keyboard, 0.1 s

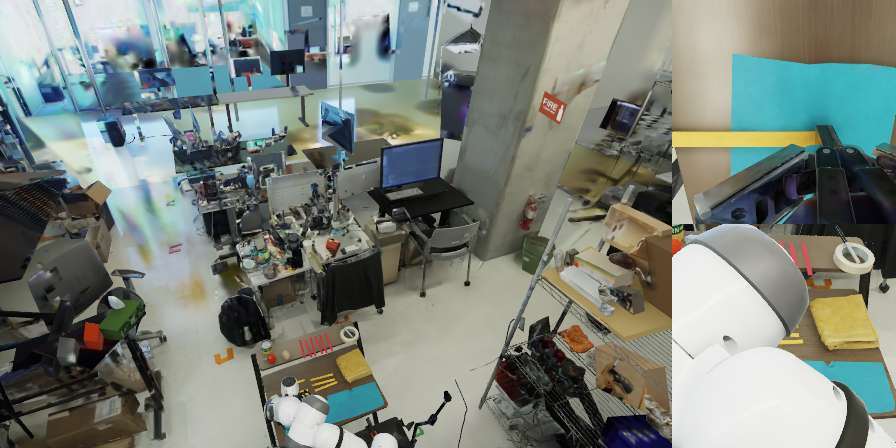R -229 2019 1047, 0 100 -1, -33 1 94, 0. Camera 2040, 0 57 82, 100 0 0

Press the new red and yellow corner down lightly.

-
